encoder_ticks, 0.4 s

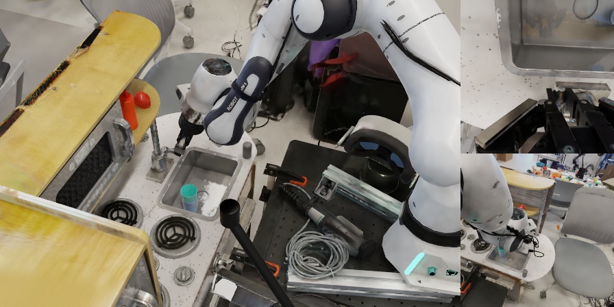R joints -36 61 14 -100 -30 177 -7, 658 -195 57, 34 4 -94, -10 99 0, 21. Camera 174 659 1043, 25 -65 -72, -93 -36 0
1640,2746,2211,910,1709,4065,1973,21

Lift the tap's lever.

1623,2696,2236,882,1711,4067,1973,0
